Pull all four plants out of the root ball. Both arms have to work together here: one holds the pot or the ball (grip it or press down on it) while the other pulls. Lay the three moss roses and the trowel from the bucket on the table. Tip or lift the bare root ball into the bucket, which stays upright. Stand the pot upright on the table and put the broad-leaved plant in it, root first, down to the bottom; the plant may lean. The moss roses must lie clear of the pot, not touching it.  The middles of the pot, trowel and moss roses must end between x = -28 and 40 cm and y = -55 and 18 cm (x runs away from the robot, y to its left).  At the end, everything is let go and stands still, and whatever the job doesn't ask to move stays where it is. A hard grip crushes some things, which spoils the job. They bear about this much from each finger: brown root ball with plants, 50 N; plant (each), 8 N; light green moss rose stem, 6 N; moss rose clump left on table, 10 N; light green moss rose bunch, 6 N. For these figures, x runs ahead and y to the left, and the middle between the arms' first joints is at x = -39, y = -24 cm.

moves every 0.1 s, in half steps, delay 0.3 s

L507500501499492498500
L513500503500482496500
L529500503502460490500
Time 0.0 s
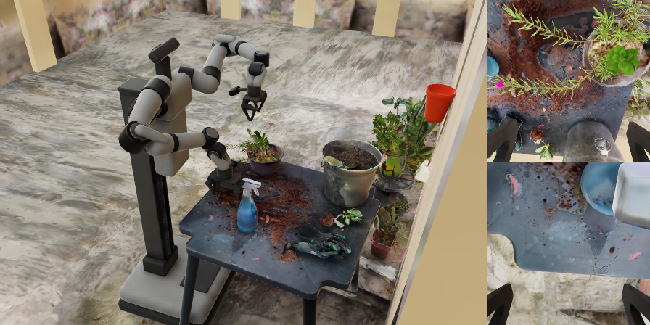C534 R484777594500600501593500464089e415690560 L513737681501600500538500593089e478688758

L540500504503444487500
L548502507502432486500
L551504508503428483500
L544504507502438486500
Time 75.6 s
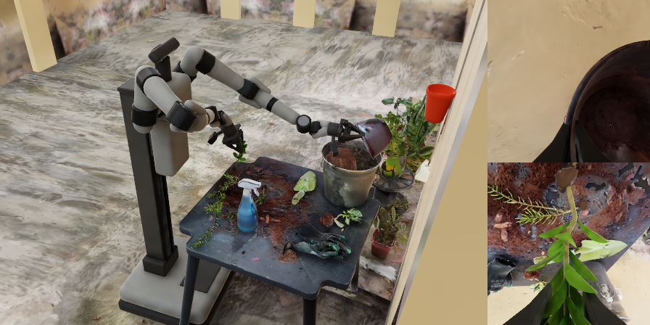C534 R499766658545589504518487597025e451680579 L623738643593499464522580556005e506714699

L503504510
L503500505
hold
hold
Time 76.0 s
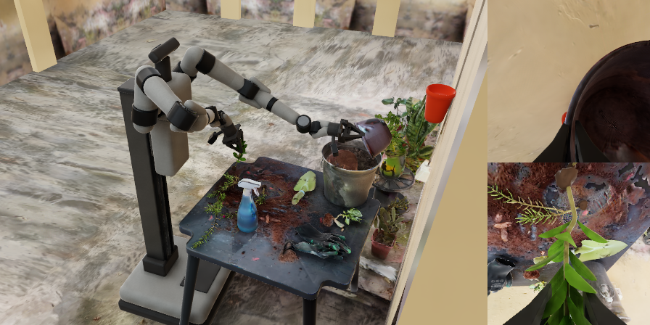C534 R499766658545589504518487597025e451680579 L623738645594500465521580556005e506714699

hold
L500492500498500505495
L500484500496498509495
L498462501491496518495
L499438503488496526495
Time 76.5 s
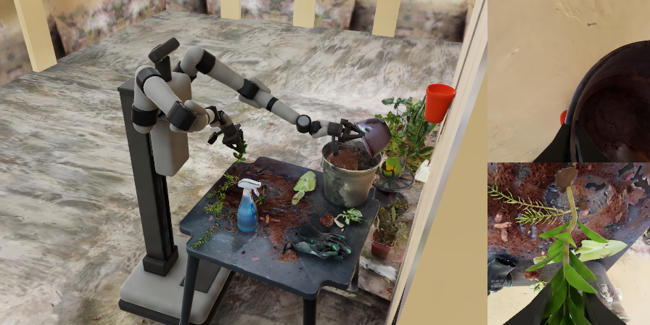C534 R499766658545589504518487597025e451680579 L623739645594501466519580557005e506713700

L497416508485494532495
L494416514483494538495
L473436531482494540495
L455458545481492543495
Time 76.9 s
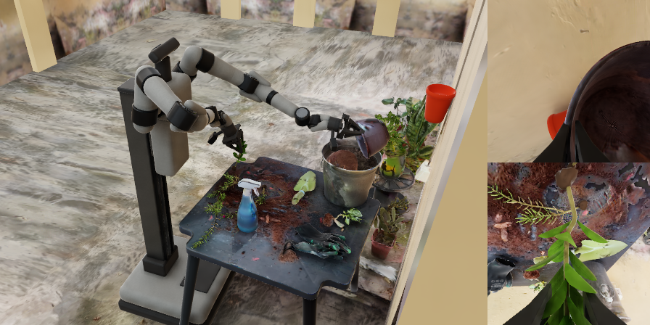C534 R499766658545589504518487597025e451680579 L622734645594516468503586551005e506709707

L443478569482490545495
L436490582484490544495
L431498584482490545495
L432496583482490545495
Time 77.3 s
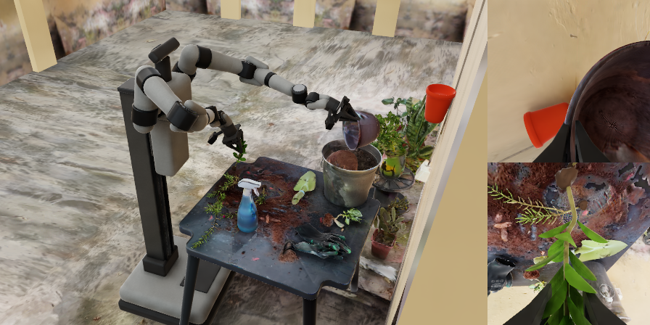C534 R499766658545589504518487597025e451680579 L615723650586540468473589537005e504698720

L430500578482490545495
L429498576483490542495
L422510573483490542495
L418518573483490542495
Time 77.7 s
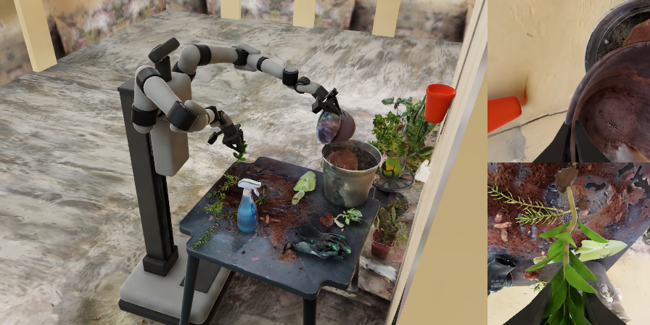C534 R499766658545589504518487597025e451680579 L599726664569563465441577524005e496689736

L414530570482490540495
L411540567483490542495
L406548563483492542495
L403556560483494542495
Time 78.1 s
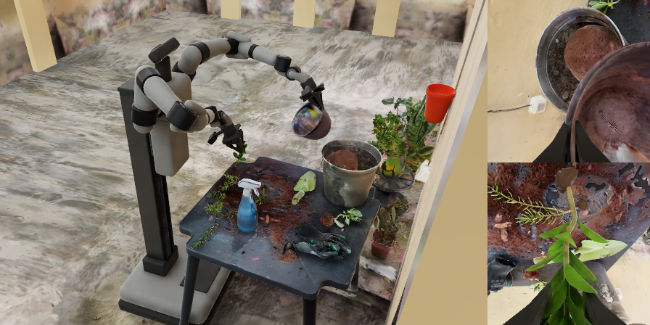C534 R499766658545589504518487597025e451680579 L583728678550577460419557510005e485681747

L408564558484494539495
L413570555484492539495
L421584544485494537495
L432592539487494531495
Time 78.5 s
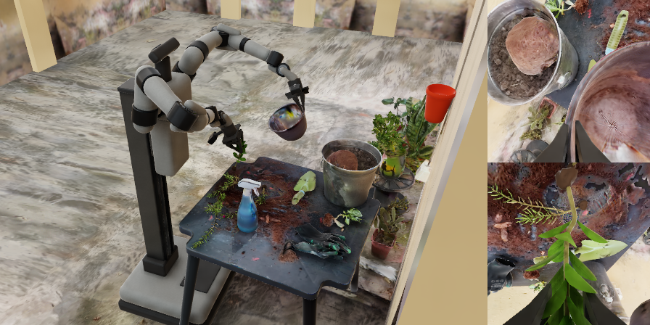C534 R499766658545589504518487597025e451680579 L564738689528583452405531499005e474675754

L446602531488494526495
L457608531490494525495
L469614522490496521495
L473618509490498516495
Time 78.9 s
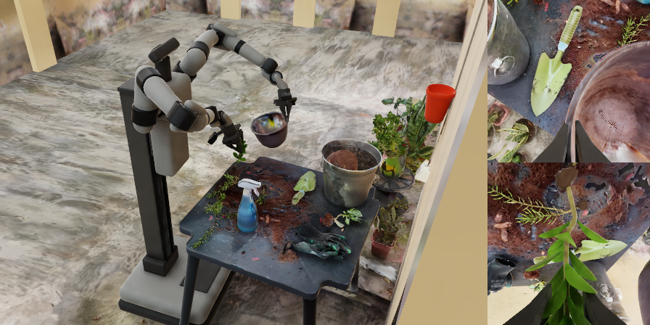C534 R499766658545589504518487597025e451680579 L549755697509582444400507494005e470675756

L476620501492498515495
L481618503496498513495
L487598502496500509495
L488582499495500507495
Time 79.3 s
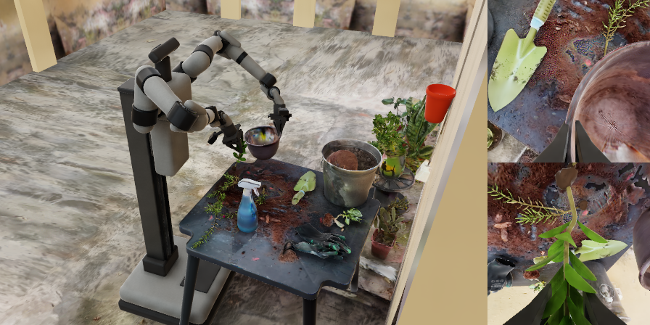C534 R499766658545589504518487597025e451680579 L542778702500580440401492490005e474684756

L495558498
L502542499
L504530498
L505524497
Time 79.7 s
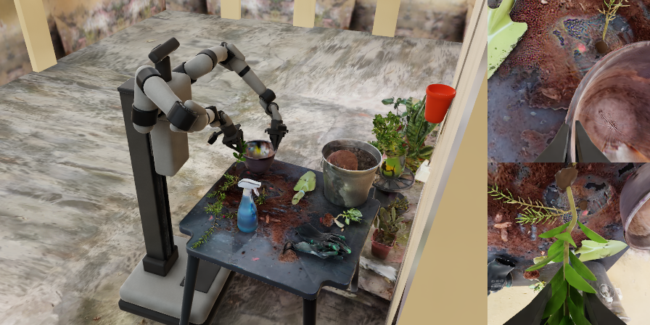C534 R499766658545589504518487597025e451680579 L539797703494578437402484489005e480696754

L504512498499500498525
L501508497499502498525
L500506500500502500519
L503504501
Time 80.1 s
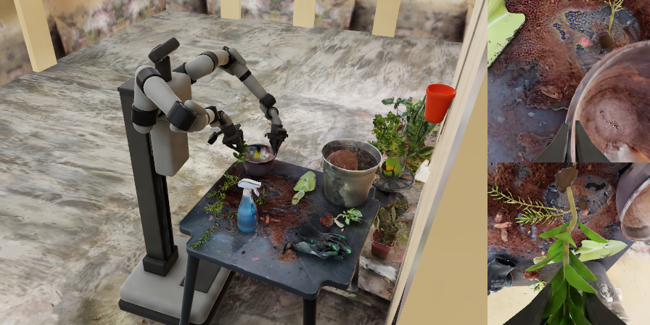C534 R499766658545589504518487597025e451680579 L539802703494577437402483489008e481700754

hold
hold
hold
hold
